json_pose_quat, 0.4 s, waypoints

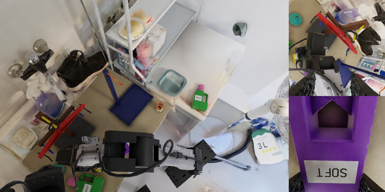R 235 165 102, 0 0 -100, -35 -94 0, 56. L 199 216 507, 63 9 -77, 71 -45 54, 42. Camera 71 30 987, 32 -23 -92, -58 -81 0
{"right": {"position": [0.235, 0.165, 0.102], "rotation": [0.002, 0.984, -0.176, -0.001], "gripper": 0.056}, "left": {"position": [0.199, 0.216, 0.507], "rotation": [0.141, 0.792, 0.506, 0.310], "gripper": 0.042}}

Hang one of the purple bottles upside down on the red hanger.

{"right": {"position": [0.230, 0.159, 0.130], "rotation": [-0.002, 0.985, -0.175, 0.001], "gripper": 0.015}, "left": {"position": [0.199, 0.217, 0.508], "rotation": [0.142, 0.792, 0.507, 0.310]}}
